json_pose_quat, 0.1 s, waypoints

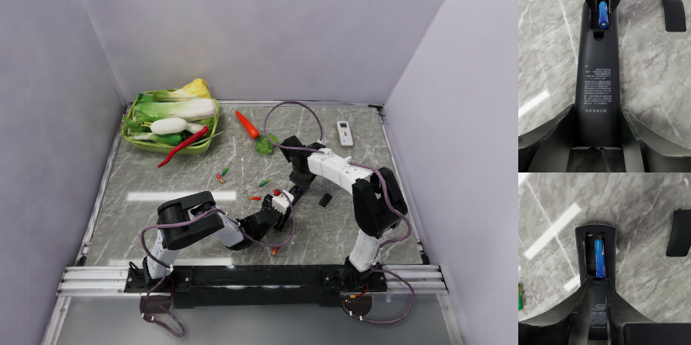R 321 -161 60, 35 -28 -90, -64 -77 -1, 16. L 240 -88 18, 73 -59 -34, -63 -78 0, 47. Camera -181 20 953, 52 -3 -85, -1 -100 2
{"right": {"position": [0.321, -0.161, 0.060], "rotation": [0.073, 0.916, -0.331, 0.215], "gripper": 0.016}, "left": {"position": [0.240, -0.088, 0.018], "rotation": [0.191, 0.773, -0.273, 0.540], "gripper": 0.047}}

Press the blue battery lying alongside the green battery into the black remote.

{"right": {"position": [0.320, -0.159, 0.060], "rotation": [0.072, 0.918, -0.327, 0.212], "gripper": 0.017}, "left": {"rotation": [0.193, 0.772, -0.275, 0.540], "gripper": 0.002}}
